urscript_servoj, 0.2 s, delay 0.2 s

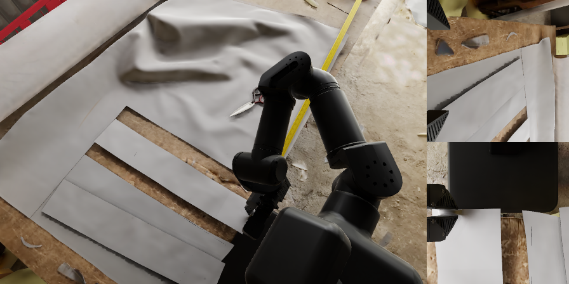R joints -90 -49 115 -152 -106 64 -39, 145 -135 53, 0 11 -99, 100 1 0, 9. L joints 30 16 37 -150 15 64 -36, 370 335 127, 78 -23 -59, -26 -97 3, 108. Camera 190 51 1034, 21 -31 -93, -84 -55 0
servoj([-1.5716, -0.8601, 2.0003, -2.6453, -1.8550, 1.1233, -0.6862]) # right
rq_move(234) # right
servoj([0.5247, 0.2719, 0.6470, -2.6135, 0.2658, 1.1106, -0.6316]) # left
rq_move(0) # left

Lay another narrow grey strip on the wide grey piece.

servoj([-1.5561, -0.7532, 1.9917, -2.6000, -1.9236, 1.0755, -0.7539]) # right
rq_move(255) # right
